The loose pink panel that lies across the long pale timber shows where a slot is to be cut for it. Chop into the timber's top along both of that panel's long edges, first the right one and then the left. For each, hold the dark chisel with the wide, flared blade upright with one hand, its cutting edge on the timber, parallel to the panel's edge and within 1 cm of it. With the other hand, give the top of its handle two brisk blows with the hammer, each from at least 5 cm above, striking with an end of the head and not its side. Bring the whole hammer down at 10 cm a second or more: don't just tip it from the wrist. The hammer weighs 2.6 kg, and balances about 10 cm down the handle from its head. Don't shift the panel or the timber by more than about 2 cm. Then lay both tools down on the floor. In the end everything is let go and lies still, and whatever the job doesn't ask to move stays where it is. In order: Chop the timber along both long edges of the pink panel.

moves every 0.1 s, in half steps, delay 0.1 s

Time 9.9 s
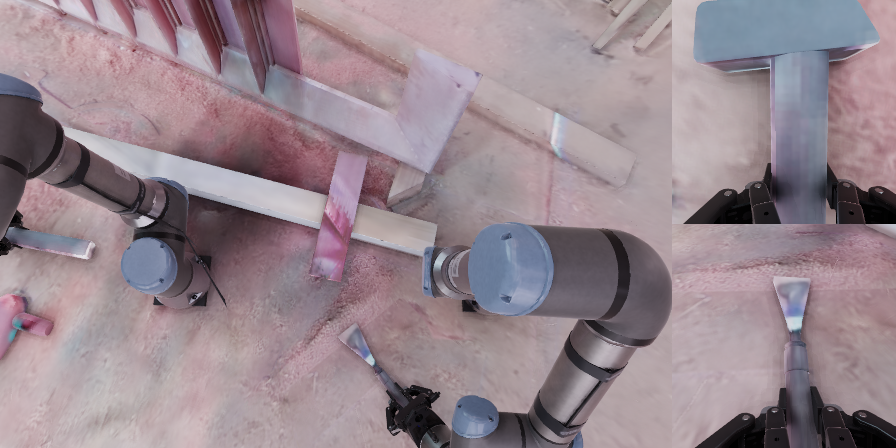C573 R535775226462579549579499562025 L283774323497600501517500599047

R482426501486514506490 L558408550496498494490
R468410507476522509490 L593392575494496492490
R457400515468530511490 L625384594492494492490
R449400522462534513490 L650382605492492492490
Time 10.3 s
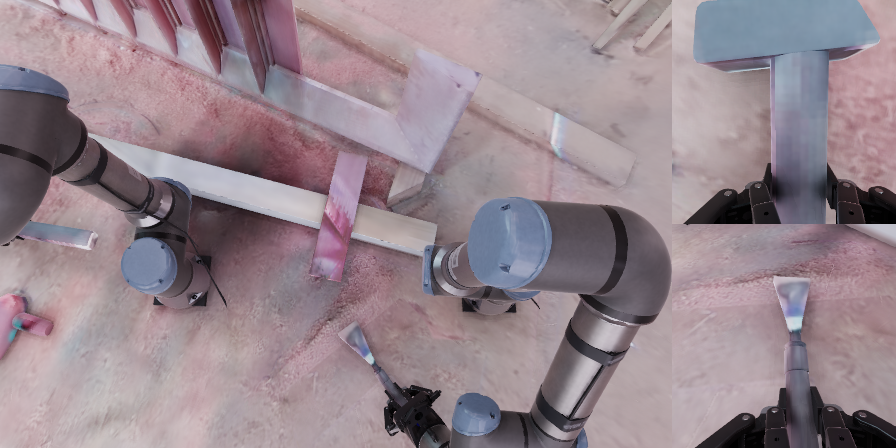C573 R533768226463581546582504558025 L290766328500600499516501599047

R447404528459538515490 L668386612492492494490
R445408534457540515490 L682392610492490498490
R445412536457540515490 L690398609492490500490
R447416542457542515490 L697402603494490506490
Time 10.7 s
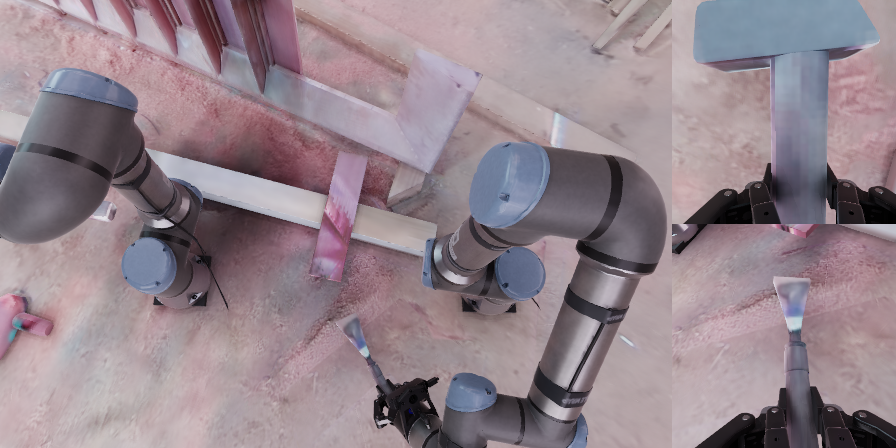C573 R527758229465585539588515545025 L307754340504600497513503599047

R446420544457542515490 L701406597496490510490
R448420550457542517490 L705408591500490514490
R450422552457542517490 L709410585503488518490
R454422556457542517490 L709410579511488520490
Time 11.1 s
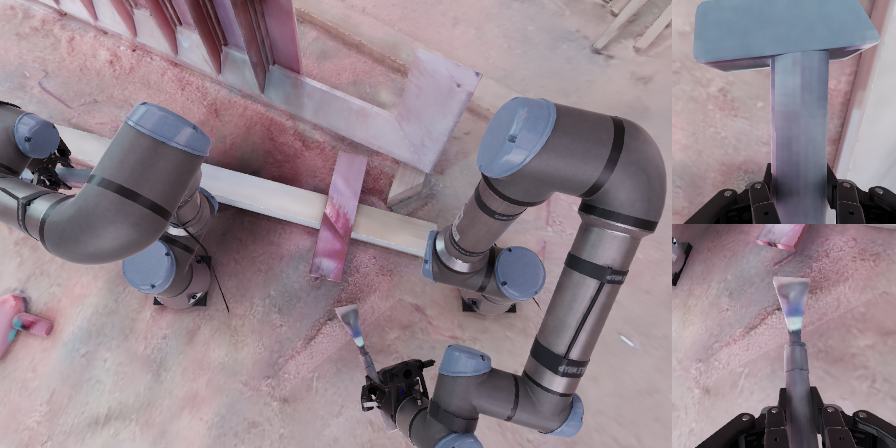C573 R520747235466589529593529523025 L334741354501600494508506599047

R456422561455540516490 L712410575517488525490
R460420565455540516490 L712408571527488525490
R462418569455540514490 L710404569535488523490
R467418575455538514490 L710400563543490520490
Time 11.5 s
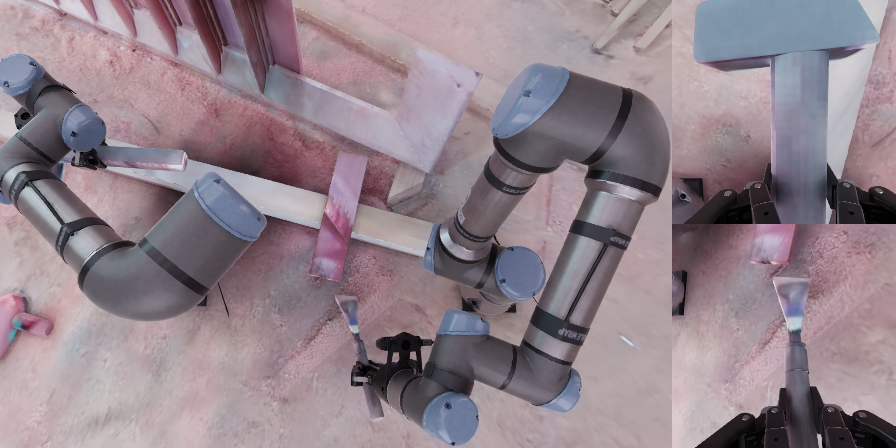C573 R514737242463591519593537501025 L359731364492600500503501600047

R471418579453538514490 L710396559551492516490
R475418583453538516490 L712390551558494508490
R479420587453538516490 L712384547564498504490
R483424591453538516490 L713380537566502494490
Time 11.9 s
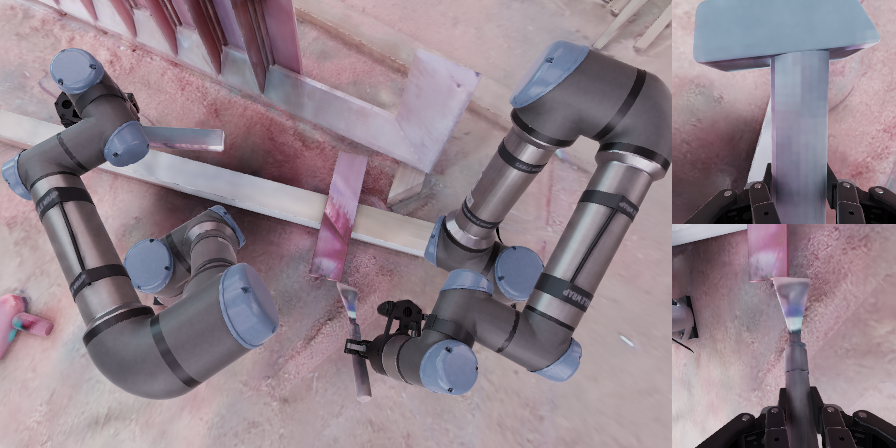C573 R511729250461591509590540481025 L381721371485598515500485599047

R485426596455538514490 L713376529568506488490
R489434600455538514490 L712372517567512480490
R490438602457540515490 L712370507567516474490
R490446604457542515490 L712366493563522468490
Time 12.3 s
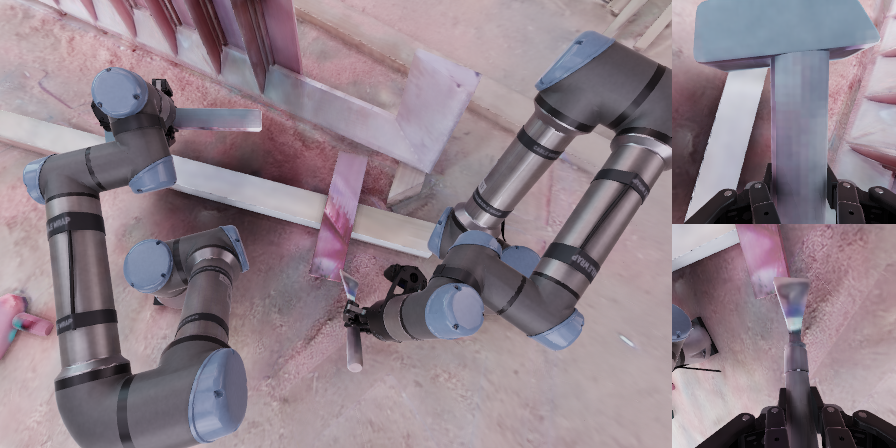C573 R509719263455589497581540457025 L410706376488589543500456590047

R490452606459544515490 L711364483561528464490
R492458606461544515490 L709362469557534460490
R492464608463546515490 L708362457553538458490
R494468608463548515490 L704362445550542458490
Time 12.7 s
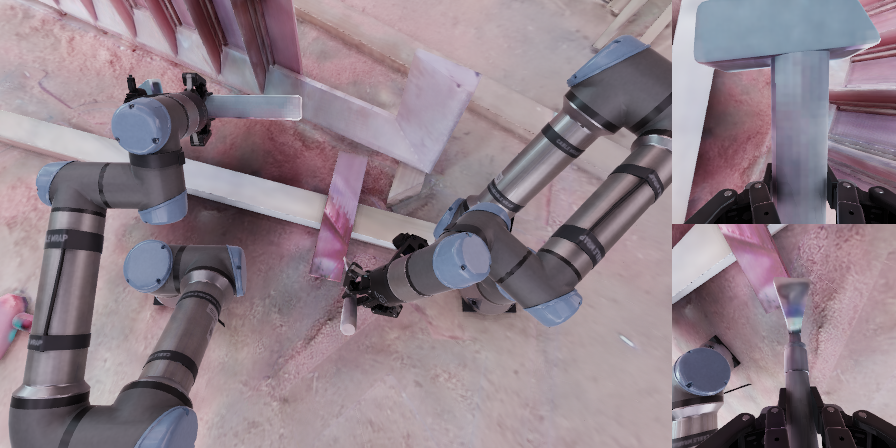C573 R507713276449585492569536437025 L435691375505576564502436576047

R494472610465548515490 L700362433548546458490
R496476610467550515490 L697362421546550458490
R498478612467550515490 L693364413543554459490
R500482614469550517490 L690370401541558459490
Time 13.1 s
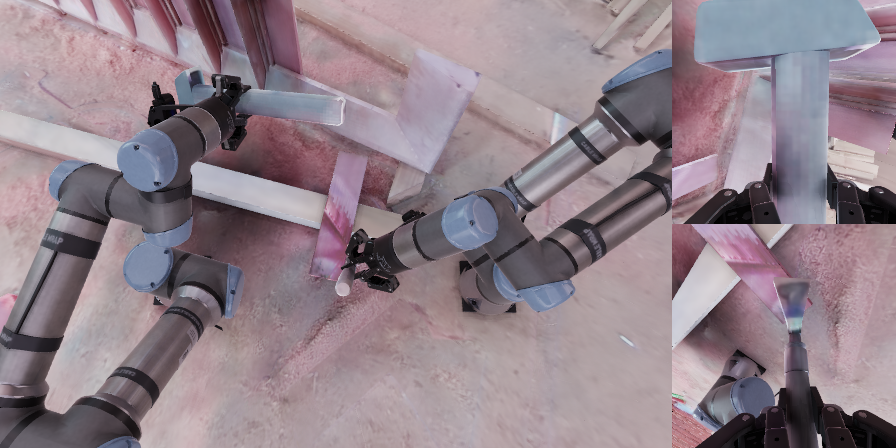C573 R507711287443581491555530422025 L457678369527562574502423564047

R502484614469550517490 L686372390541560461490
R506486616471552517490 L680380378541564463490
R510488616471552517490 L677386370541564467490
R516490619471552517490 L669396360543566469490
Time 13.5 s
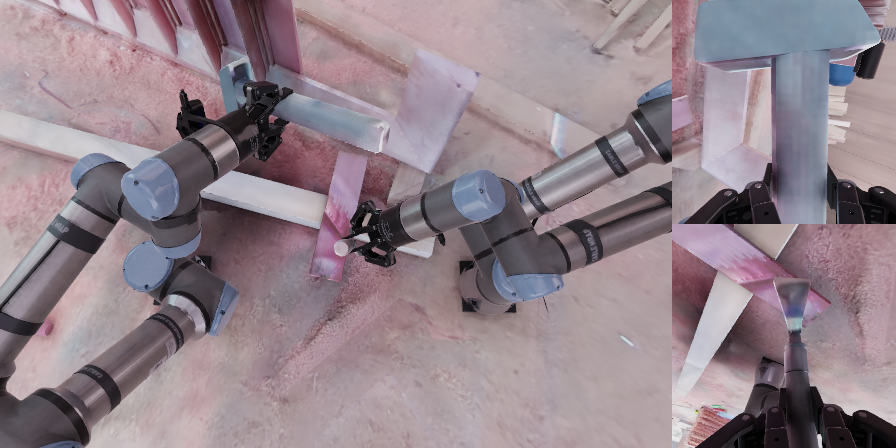C573 R506709301436576493535522409025 L480664358553544573503413550047

R520492619473552519490 L665404352545568472490
R526498621473552519490 L658418343547568476490
R530504621475550519490 L654428335551568476490
R532512611477546519490 L636446343549562480490
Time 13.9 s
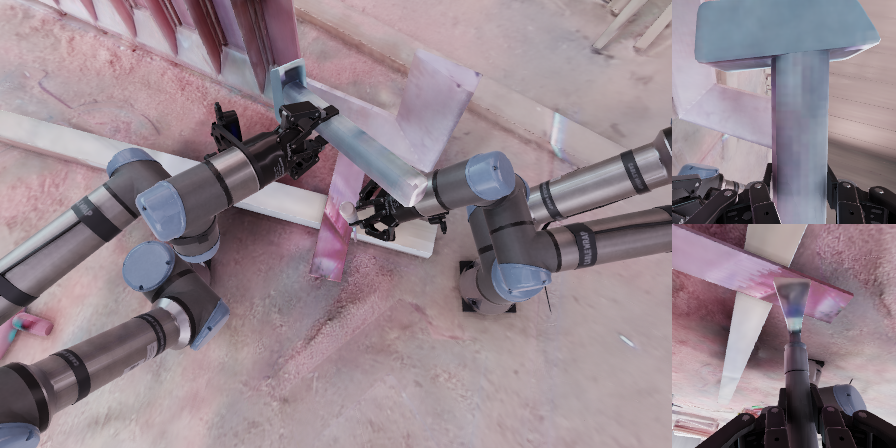C573 R508708316430571500513513402025 L501653341576525560504406533047

R532518603479542517490 L619460350549556482490
R529524581484534513490 L592472373543544485490
R526528563488528512490 L572482394536536487490
R519528541492518508490 L551486422526524491490
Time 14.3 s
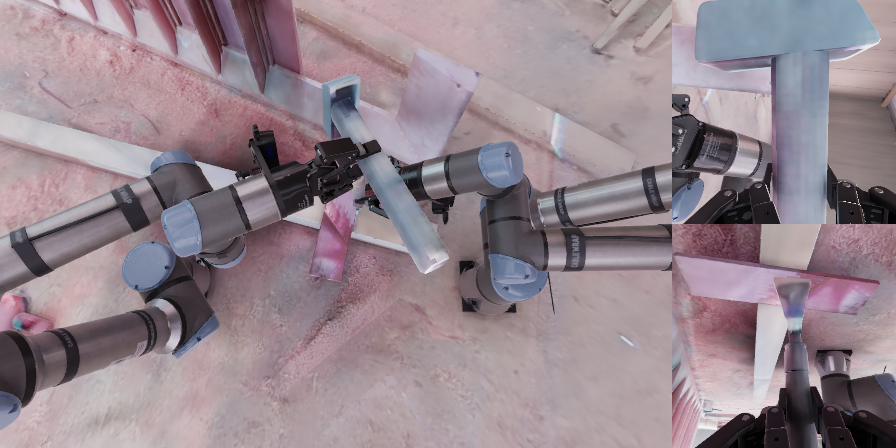C573 R513710330425566508492503400025 L518648322591507540503401511047

R513524524496512506490 L534488443520518493490
R508516512498506502490 L519488463514510494490
R502510506 L511488478508506494490
R500504502 L504486486506504494490
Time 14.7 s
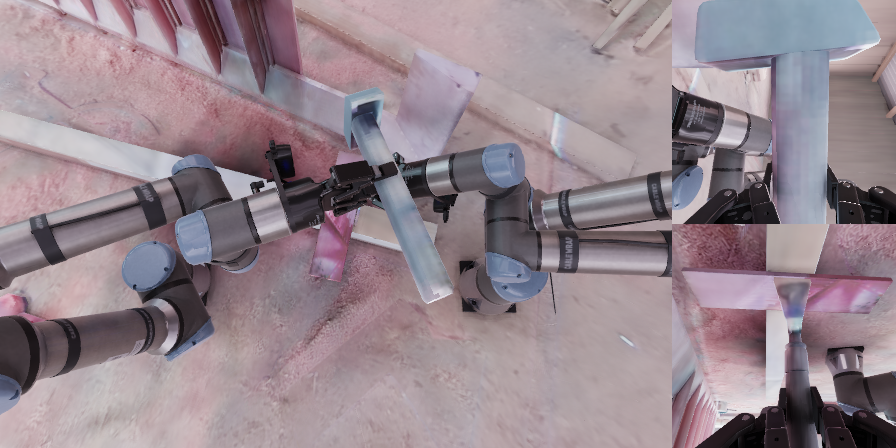C573 R515713334424564511486500401025 L524648314594502533502400503047

L500486492504502496490
L498486496
L496488496
L496488498
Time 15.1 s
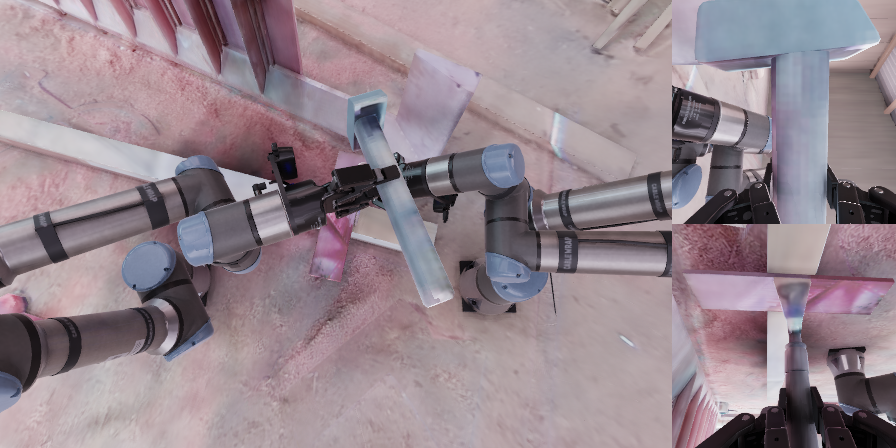C573 R515714334424564512485500401025 L524648313595501532501400501047

L496488498
R496508498 L496494494
R494516498500502502490 L496502490502500494490
R494526498 L497514484502500492490
R496534500 L497522480504502492490
R498532500 L497524480504502492490
R500528500 L497522480504502492490
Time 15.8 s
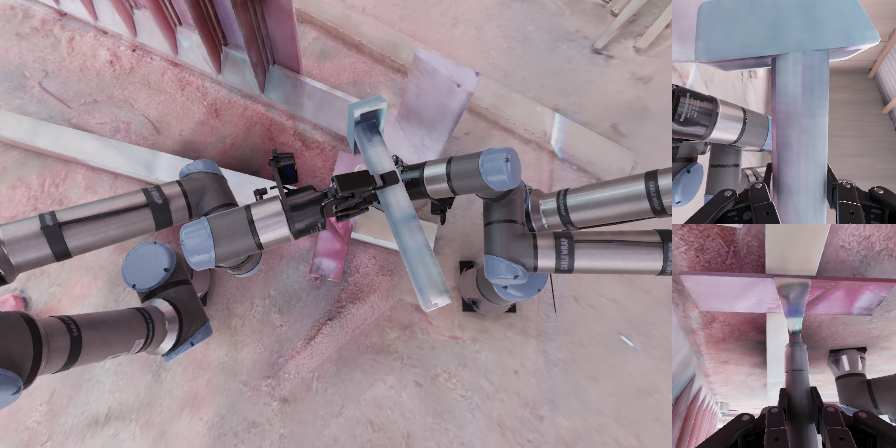C573 R514716334424564512484500401025 L524651312595500532500400501047

R500520500 L496512486504500494490
R500514500 L496504490
R500510500 L496496494
R500506500 L496492496
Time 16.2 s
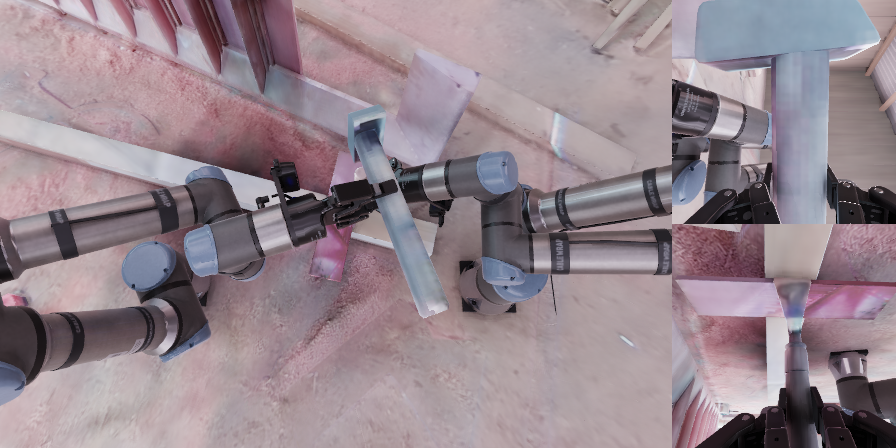C573 R514719334424564512484500401025 L524654310595499531499400500047

L496490498
L496488498
L496488498
L496488498
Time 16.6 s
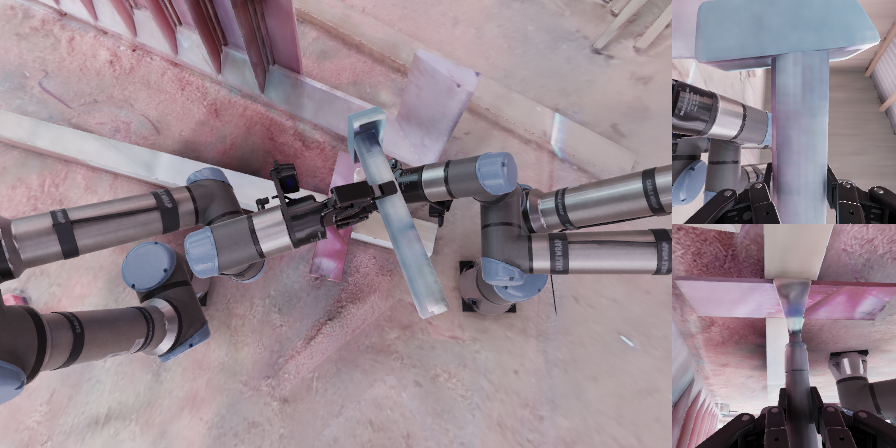C573 R514719334424564512484500401025 L524655310595499531499400500047

L496488498
L496486498
L496520504502502496490
L496552508
L498584496
L503606482
L507616464
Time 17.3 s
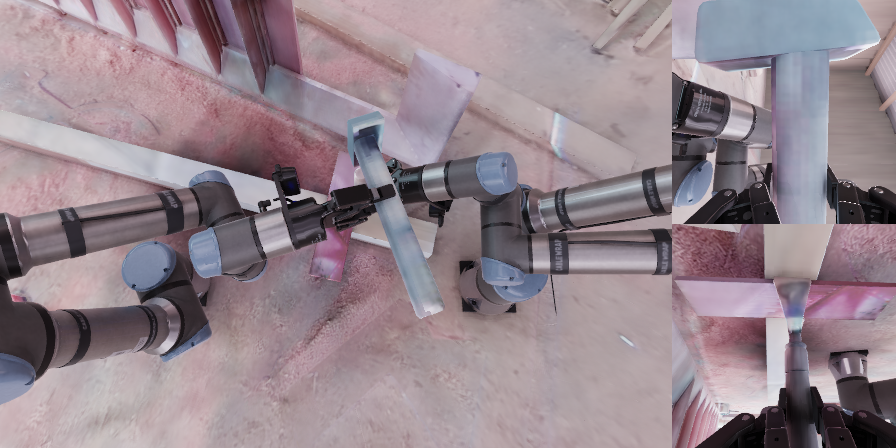C573 R514719334424563512484500401025 L524661310595498531498400500047

L512620450
L501512482
L489404520
L487326528
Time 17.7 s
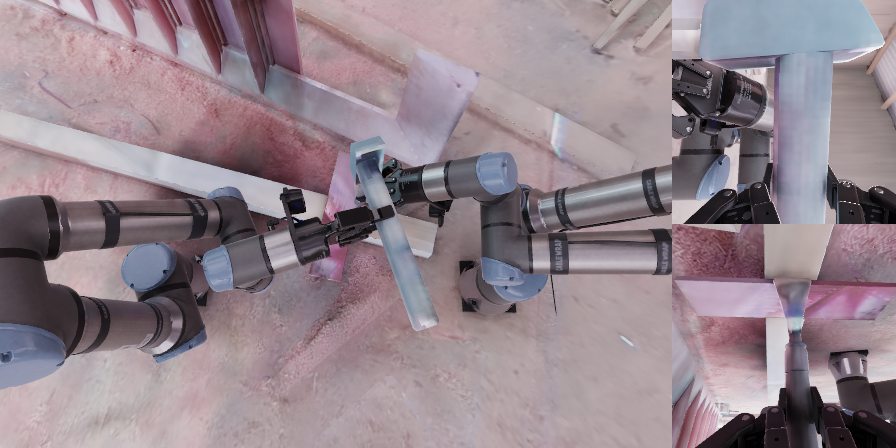C573 R514719334424563512484500401025 L526673306595498531498400500048

L487274526
L485380516
L486500512
L492580496
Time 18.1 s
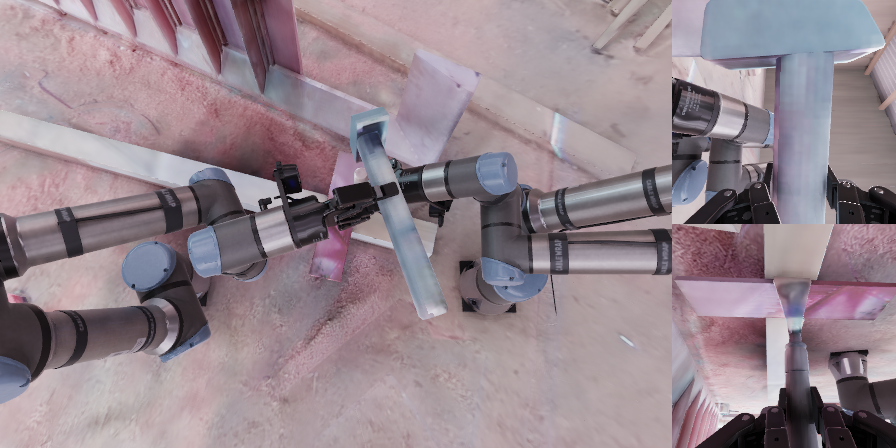C573 R514719334424563512484500401025 L525655310595498531498400500048

L499624482
L505634464
L510632448
L501522480
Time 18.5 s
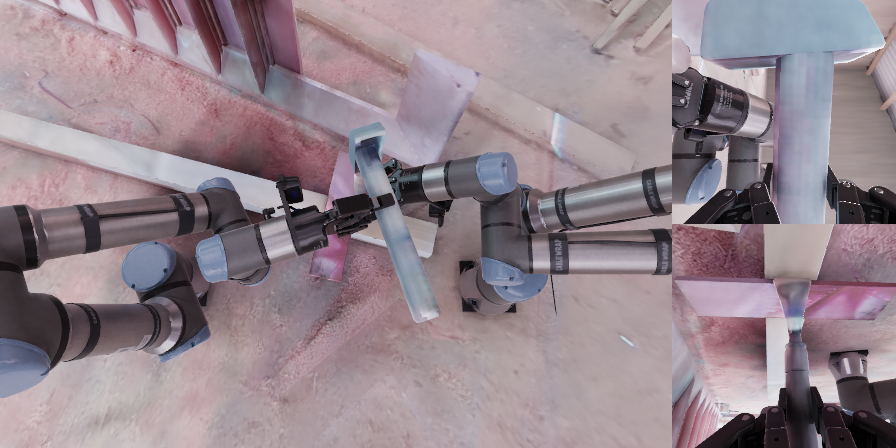C573 R514719334424563512484500401025 L525667309595498531498400500048

L490412514
L485360525
L485332527
L487366516
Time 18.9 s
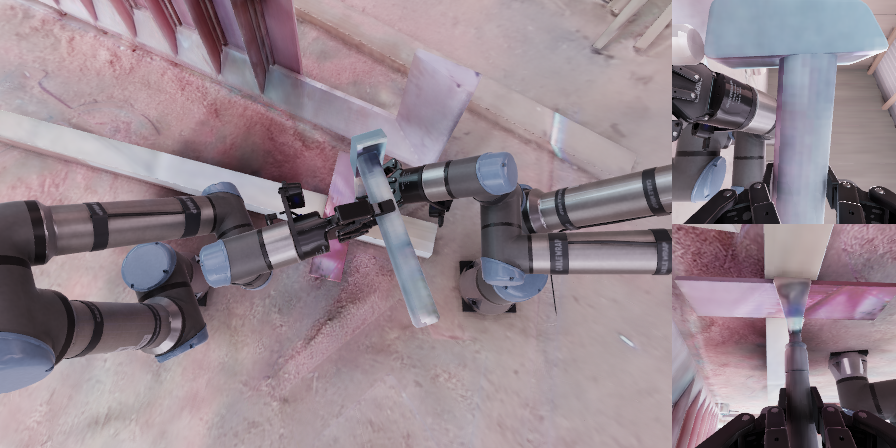C573 R514719334424563512484500401025 L525667308595499531499400500048

L490408508
L494442502
L496464500
L496474498
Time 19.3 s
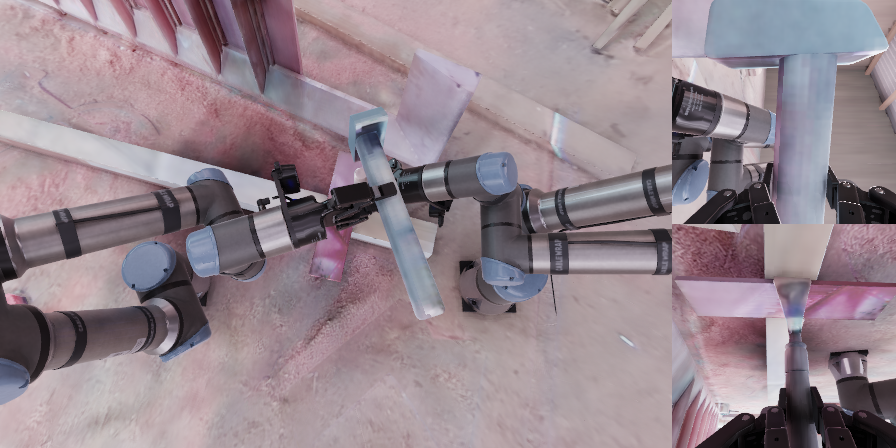C573 R514719334424563512484500401025 L524656310595498531498400500048

L496480498
L496482498
L496482498
L496482500
R500482500 L494476500500496494490
R500464500 L490470502498492494490
R478438507 L476464509498488494490
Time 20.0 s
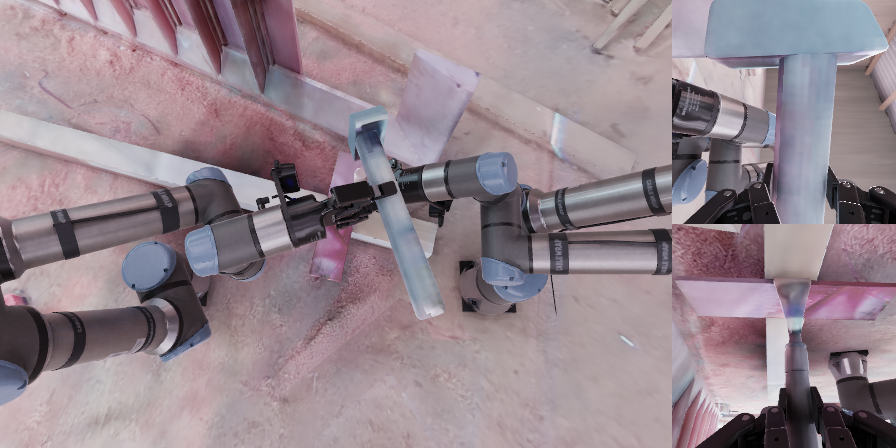C573 R514719334424564512484500401025 L524655310595498531498400500048

R456414512500502500490 L461460515496484494490
R423422523 L447460522496482494490
R395438532 L439464526496480492490
R379470536 L433470530496480492490
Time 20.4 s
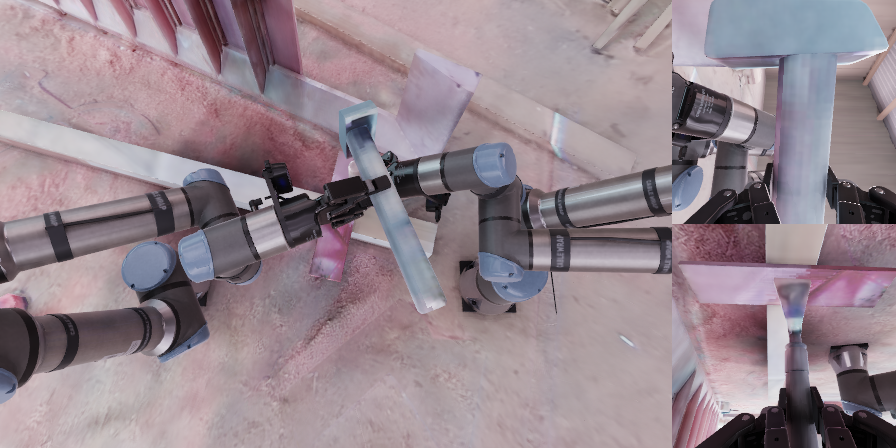C573 R509712335425565513484500401025 L521652312593498537497400502048

R369496539 L429480532496480494490
R395528532 L427486531496482494490
R423552523 L427492531496484494490
R453556514 L435498526498488496490
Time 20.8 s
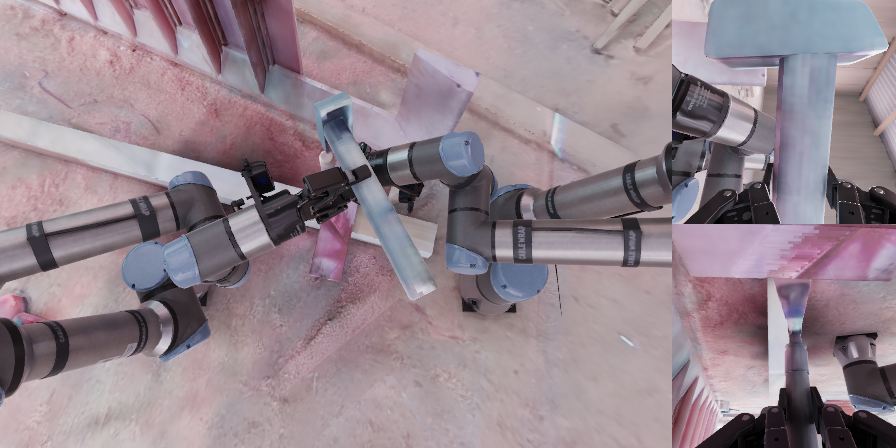C573 R497710339425565513483500401025 L514651315590497543495400503048

R474550509 L445502522500492496490
R488540504 L461504515
R494526502 L472506509
R498516502 L482502503
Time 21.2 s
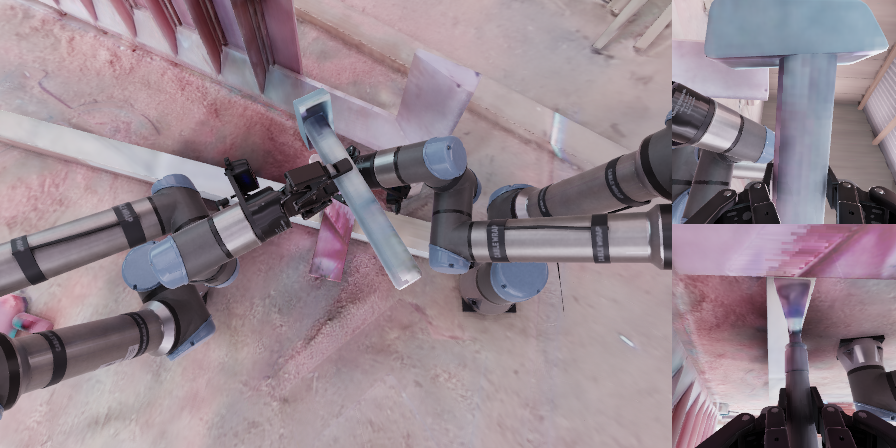C573 R491717341425565513483500401025 L507652318588497548494400504048

R498508502 L488498502
L492492500
L494488498
L494488498
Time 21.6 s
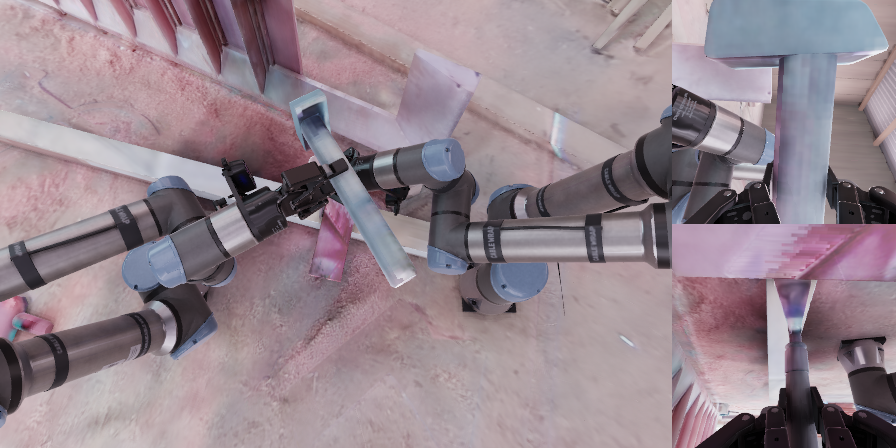C573 R491719341425564513483500401025 L505654319588497548494400505048

L496486498
L496486498
L496486498
L496486498
L496486498
L492520500
L490554504500500498490
L496586494
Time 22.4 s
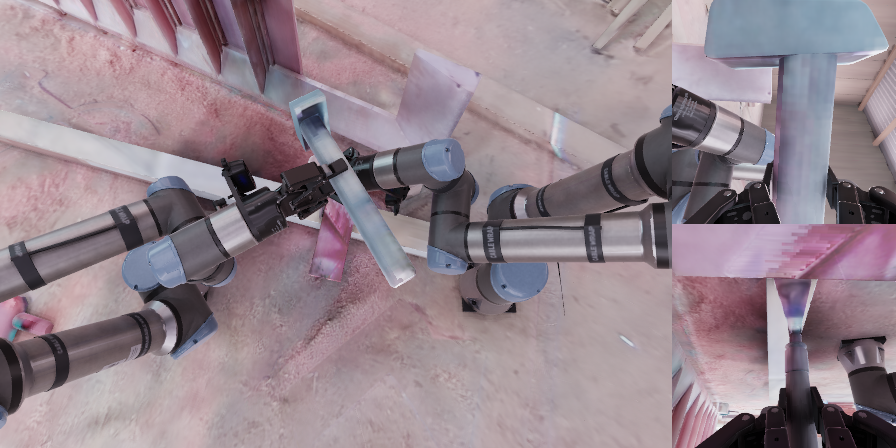C573 R491719341424564513483500401025 L505655319588497548494400504048

L505608482
L513618466
L520622453
L503514482
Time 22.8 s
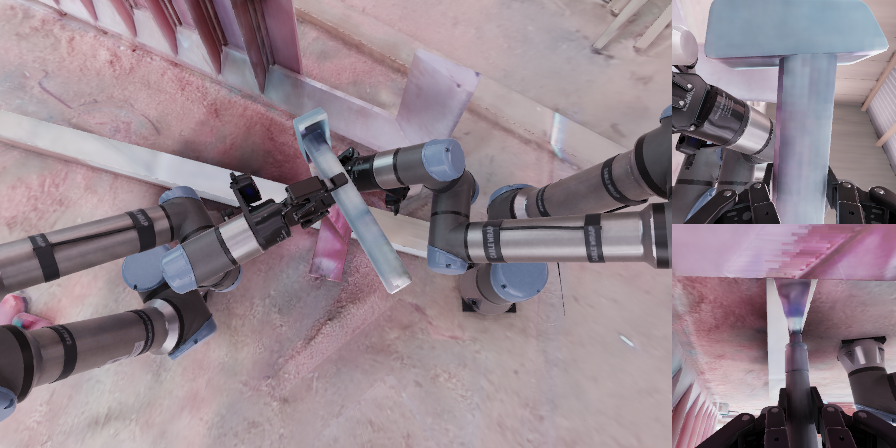C573 R491719341424564513483500401025 L506668318588498548495400505048

L483404515
L481328523
L481276523
L482380513
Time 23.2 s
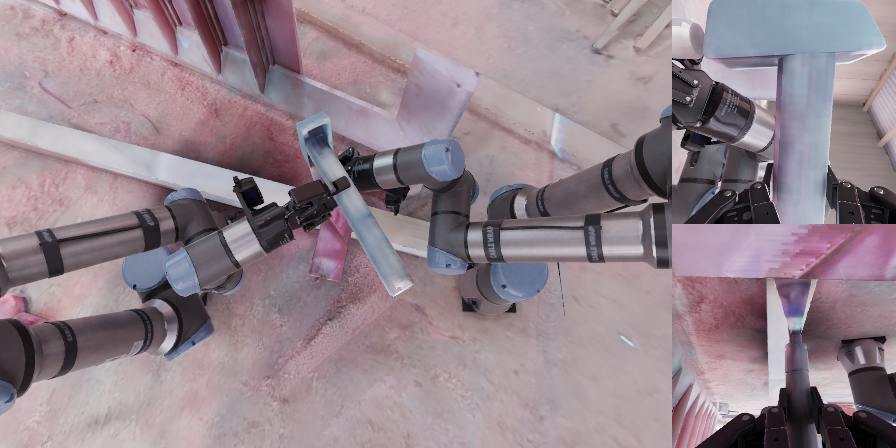C573 R491719341424564513483500401025 L506665318588498548495400505048

L484500507
L492580494
L501624482
L511634464
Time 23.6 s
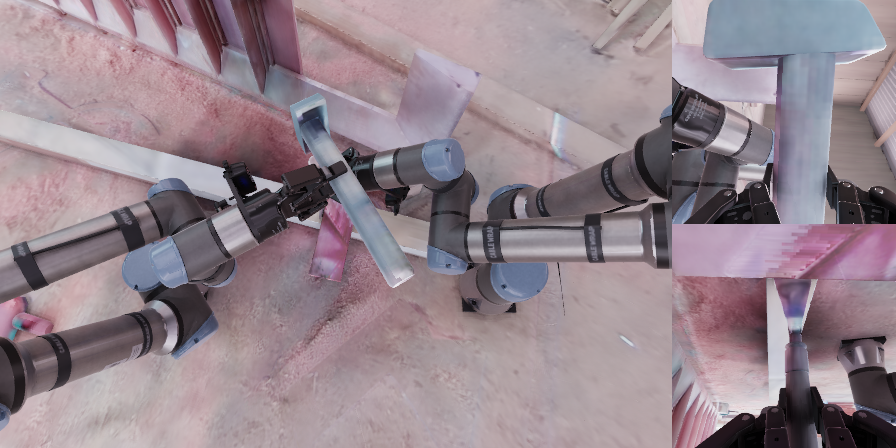C573 R491719341424564513483500401025 L505659319588498548495400505048

L518632453
L503522480
L486414512
L481364523
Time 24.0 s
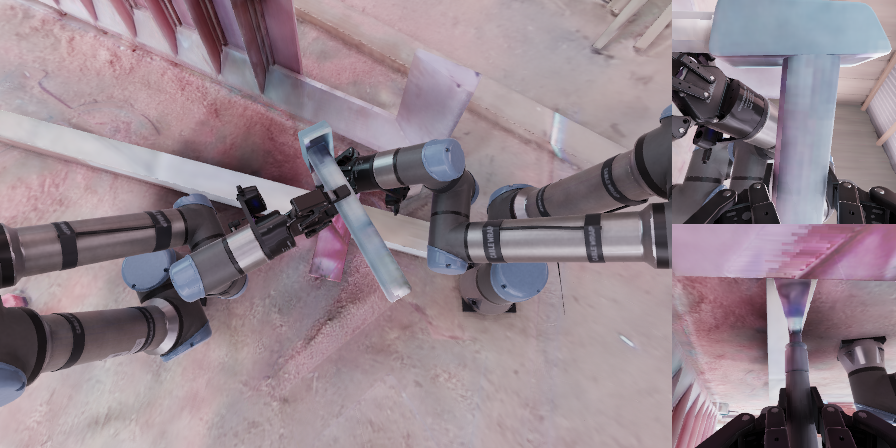C573 R491719341424564513483500401025 L507673316588498548495400505049

L481336523
L484368511502500496460
L488410504502500498460
L492442500502500498460
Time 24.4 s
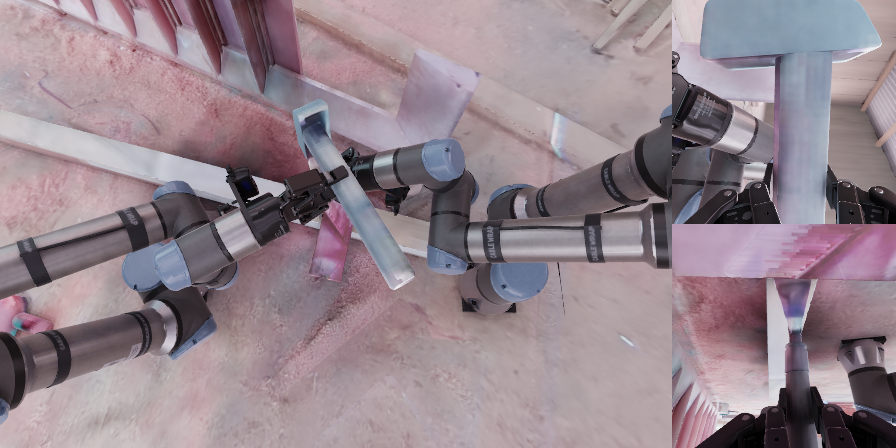C573 R491719341424564513483500401025 L505658319588498548495400505048

L494464500
L496474498
L496480498
L496482498
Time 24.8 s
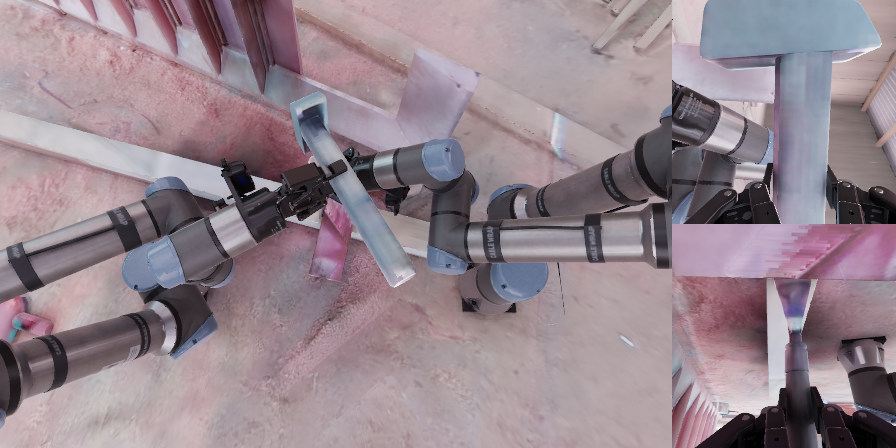C573 R491719341424564513483500401025 L505655319588499548495400506048

L496484498
L496484498
R500488500 L496470512
R500474500 L493458526500498498490
R498454486502496498490 L486440558492492500490
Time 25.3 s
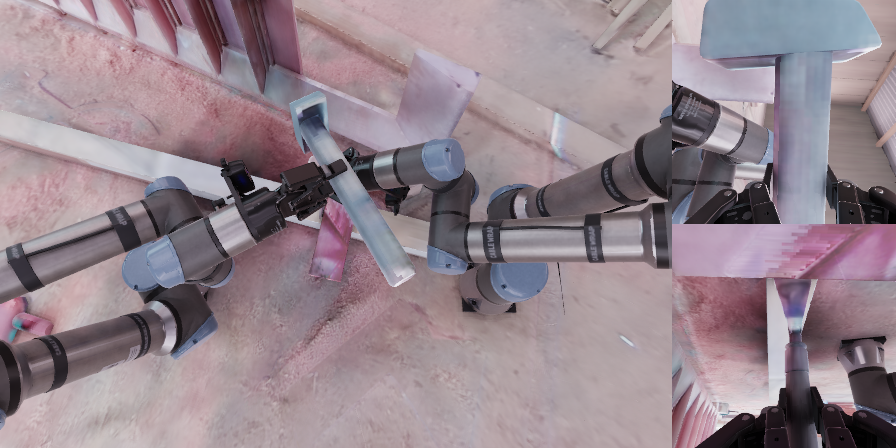C573 R491719341425564513483500401025 L505654319588499548496400506048

R495432472506492496490 L479426585484486503490
R492428442512480492490 L464420615472476507490
R493432416518472487490 L451418636462468511490
R496446396525462485490 L431426646453458514490
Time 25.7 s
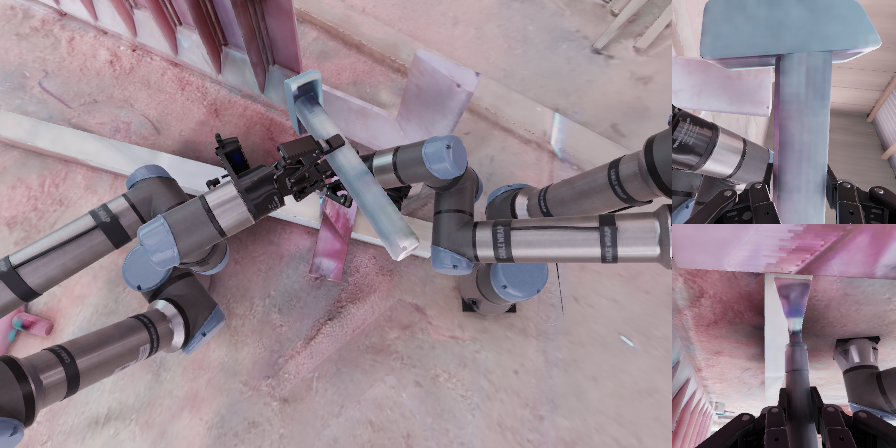C573 R491713338426566512487503401025 L503648329585505553498401512048

R500458382529458483490 L415436647449452516490
R506468378531454483490 L393454640447446518490
R510476376533454483490 L375468630447442520490
R516484378533452483490 L356486617449440522490
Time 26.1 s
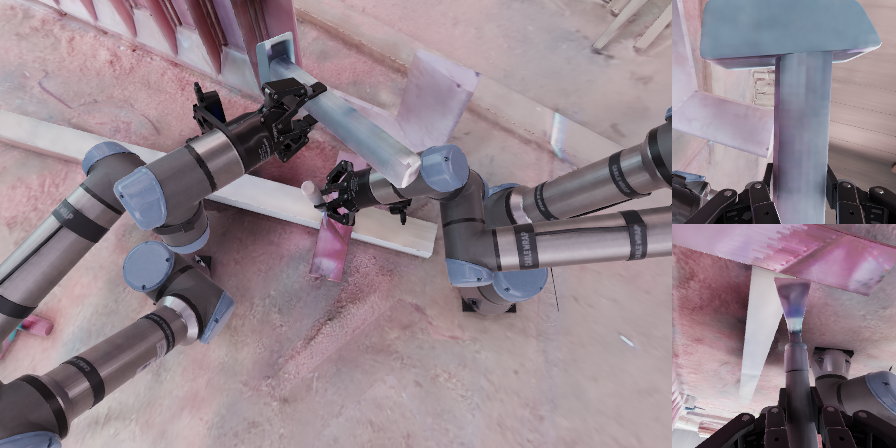C573 R490709324430571507504514401025 L494642348573524565501406533048

R520488383533452483490 L342498605449438524490
R524494385533452483490 L327516588451436528490
R526498389533452483490 L315528576451436532490
R528504391533452483490 L306544561453438534490
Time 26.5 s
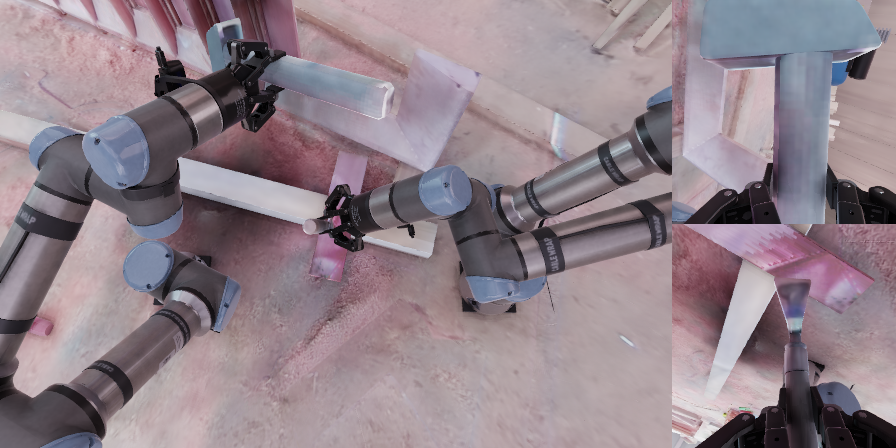C573 R493708310434575503525526407025 L476644362551546573500416554048

R528506393535452483490 L298556551453440538490
R530512395535452483490 L293570539453444540490
R530516397535452483490 L289580529453448540490
R532522397535452483490 L287592521453454540490
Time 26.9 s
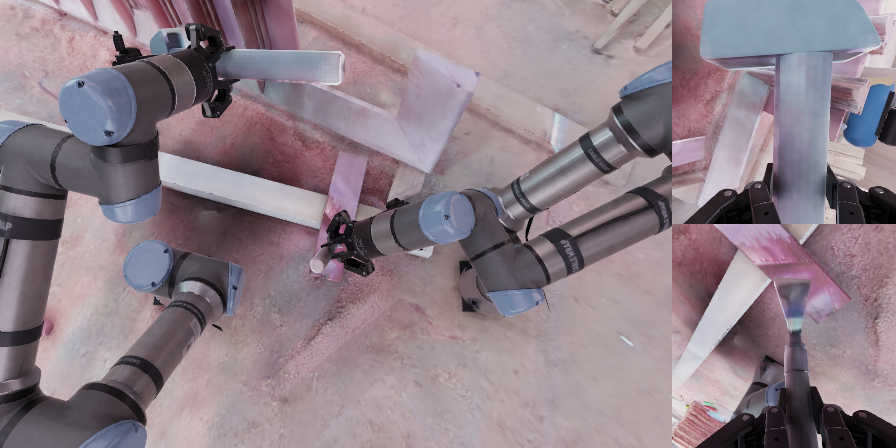C573 R496709298440580502543535417025 L456651369526565571497427568048

R532526397535452481490 L287600513451458540490
R532532395535454481490 L290610505449466538490
R532538395535454479490 L292616499449470536490
R532544393535456479490 L294624491447476530490
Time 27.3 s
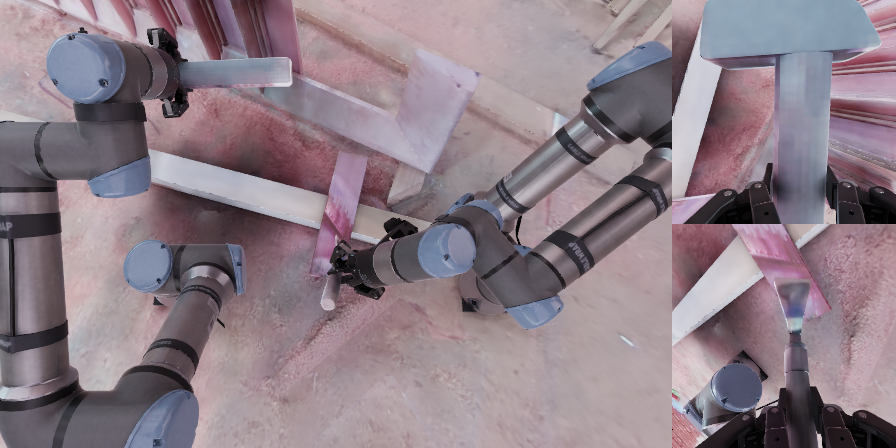C573 R500713284447585503563542435025 L427665372498583556493444583048

R534550393537456479490 L296632485445482526490
R534554393537458479490 L299636477445486518490
R536556393539458479490 L301638469446490512490
R538560395539458479490 L303640461448496506490
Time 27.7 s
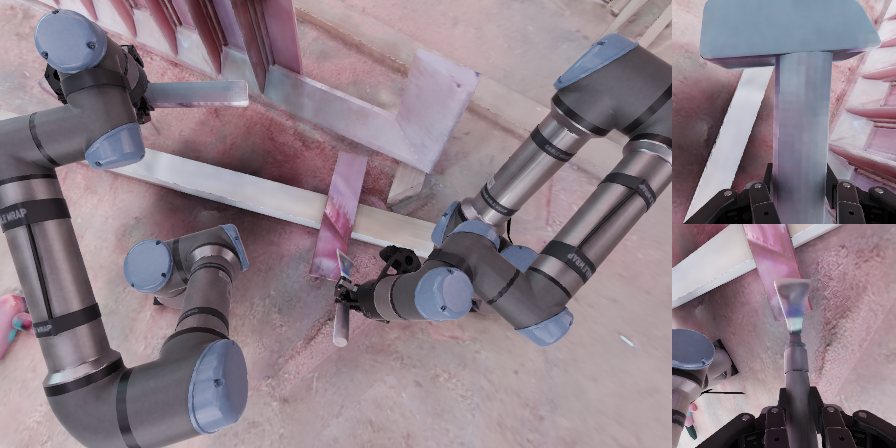C573 R504719273453588506576544452025 L405679371485592537491461592048

R540562395541460479490 L305640455450498500490
R542564399541460481490 L310642447454502494490
R541566401541460481490 L312642441458504489490
R543566405541460481490 L312640435465508485490
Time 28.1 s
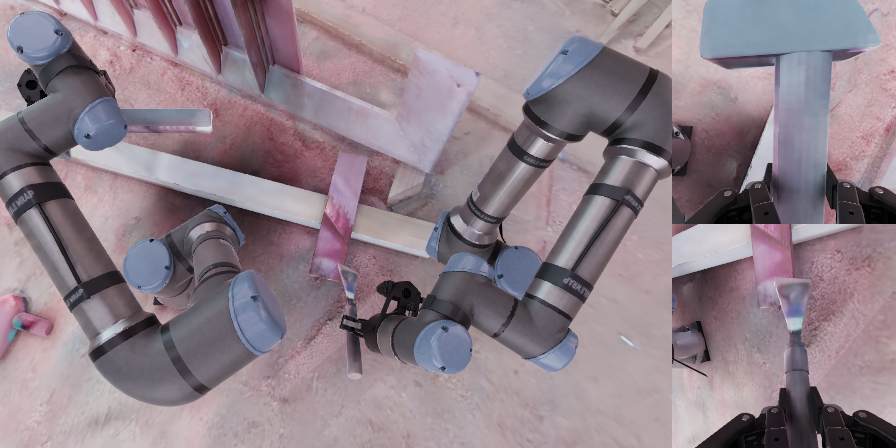C573 R509728259460591515588542476025 L379699366483598513490485598047

R545566408541458481490 L312638431471510481490
R547566412541458483490 L312634425479512479490
R547566416541458483490 L311632423485514479490
R549566420539456483490 L309626419493514480490
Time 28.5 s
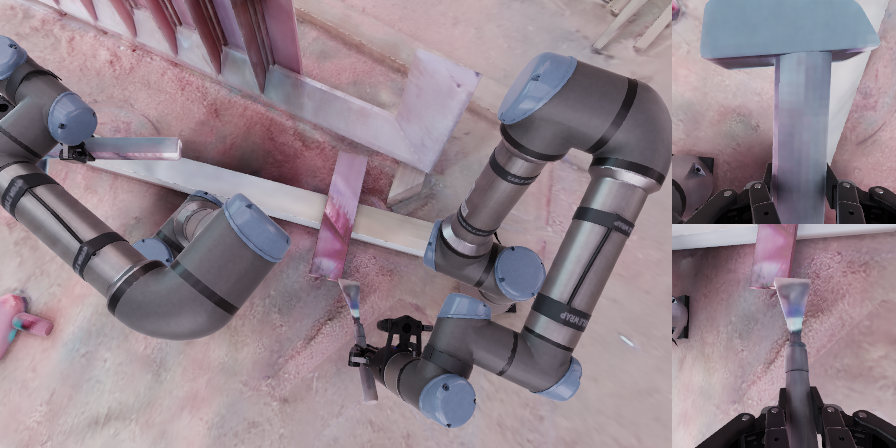C573 R515736248464590524593537499025 L356716358491600500493500600047

R549566424539456483490 L305620417497516482490
R549566428539456483490 L303616413500516486490
R550568430539456483490 L301614411504516488490
R552572434539456483490 L301614407508516494490
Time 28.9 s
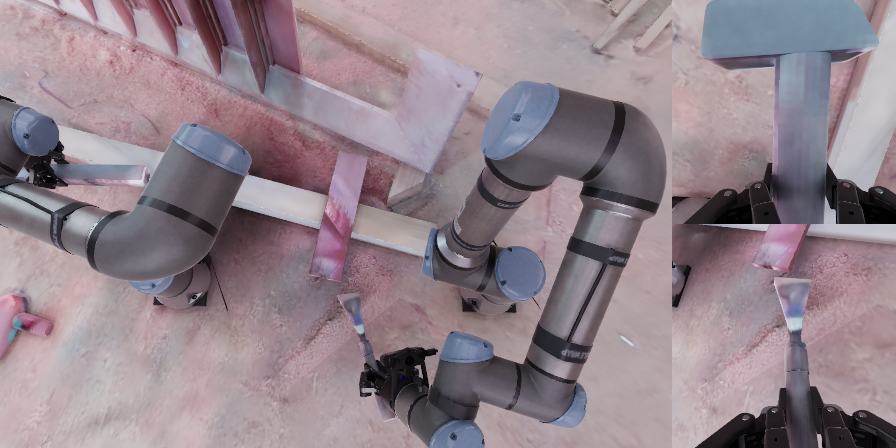C573 R521745240465588533593529522025 L333731349499600497500503600047

R552576436539456483490 L301614405510516496490
R552582440539456481490 L305618403512516500490
R554588444539456481490 L307622401512516504490
R550594450535460483490 L325622408510514506490
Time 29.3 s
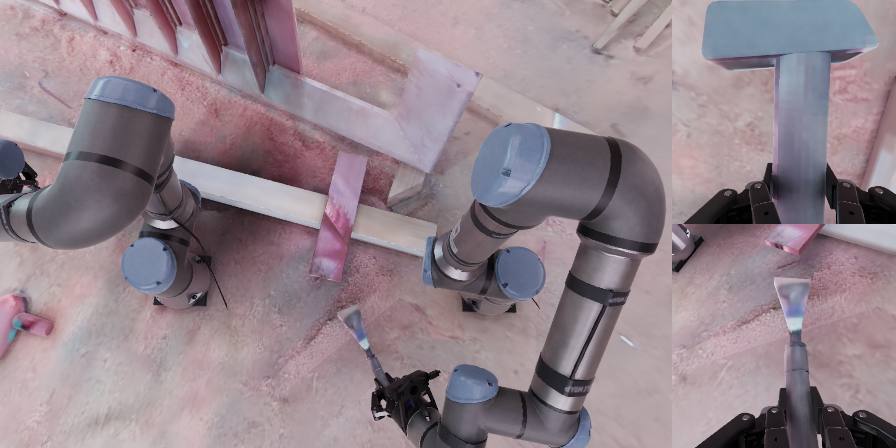C573 R527754232465584541589516542025 L310746338502600501507499600047

R546598458531462485490 L339620412510512508490
R537592467524470487490 L370610427508510508490
R529586477518476491490 L394602440506508508490
R520570487512484492490 L423584457504506506490
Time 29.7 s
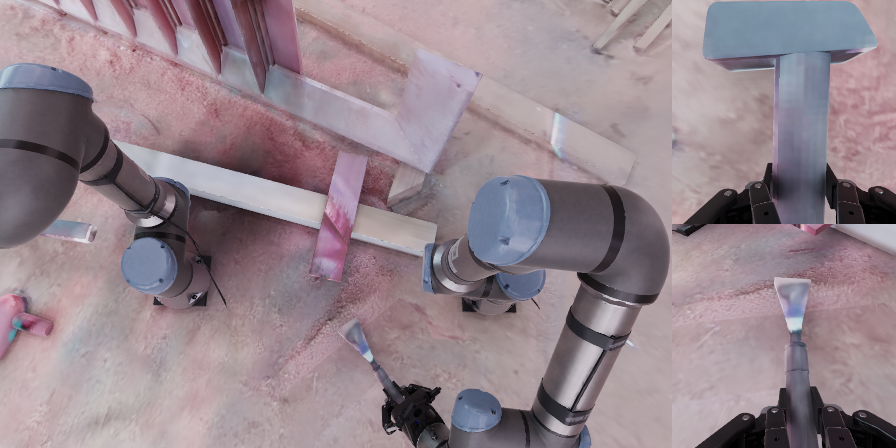C573 R532765227464581547582504557025 L291761327500600505512495599047

R512558490508490496490 L445568470504504506490
R508542494504494498490 L463550481502502504490
R504532496 L476538489
R502522498 L486526494
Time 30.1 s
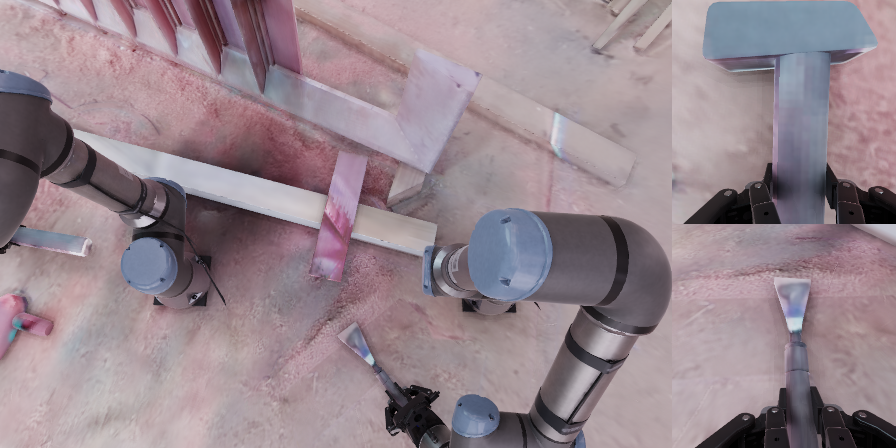C573 R534773226463579548579499562025 L284770323499600506514494599047

R502516498 L490518498
R500510498 L492510498
R500506498 L494504500
R500502496 L494500498
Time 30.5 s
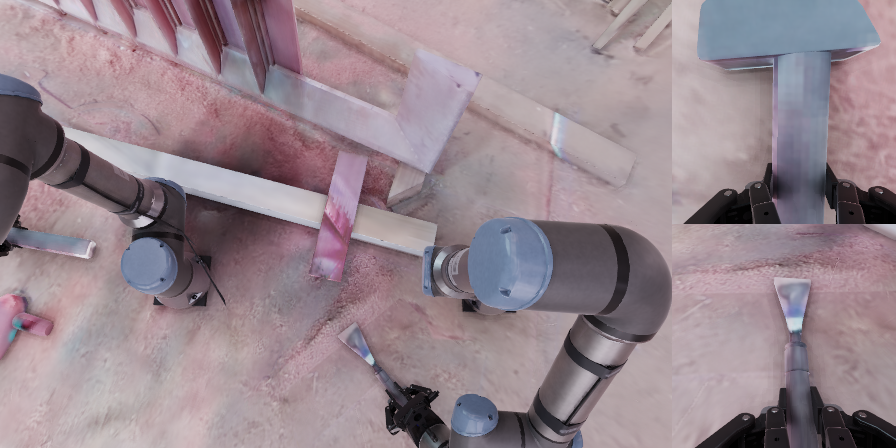C573 R534775226463579548578499562025 L283773323499600507514494599047

L496500500
L496498498
L496498498
L496498498
L496498498
L496498498
L496498498
L496498498
